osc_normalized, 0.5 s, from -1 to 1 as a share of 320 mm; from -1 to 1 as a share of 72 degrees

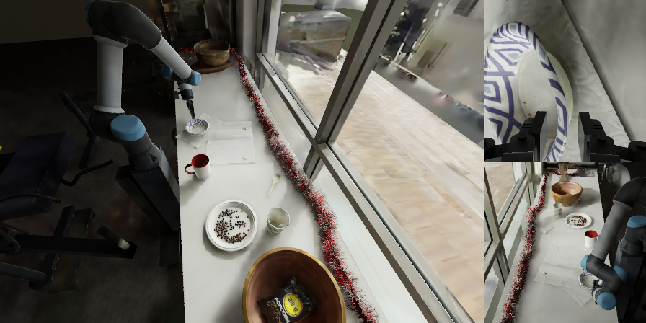R 254 338 56, 10 -73 -68, -10 67 -73, 23. Camera 319 -729 836, 15 62 -77, 97 -23 0

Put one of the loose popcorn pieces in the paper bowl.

[-0.002, 0.008, 0.074, 0.003, -0.003, 0.000, 0.18]
